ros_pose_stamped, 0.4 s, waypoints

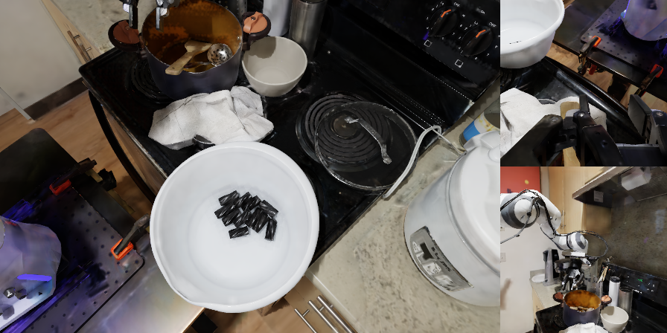R 445 50 253, -64 -42 -65, -54 84 -1, 40. Camera 187 -409 660, 35 29 -89, 65 -76 0
pose: {position: {x: 0.4445, y: 0.0504, z: 0.2528}, orientation: {x: 0.252, y: -0.872, z: 0.124, w: 0.402}}
gripper: {position: 0.0400}

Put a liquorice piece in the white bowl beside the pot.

pose: {position: {x: 0.4077, y: -0.0969, z: 0.2688}, orientation: {x: 0.283, y: -0.928, z: 0.070, w: 0.233}}
gripper: {position: 0.0396}
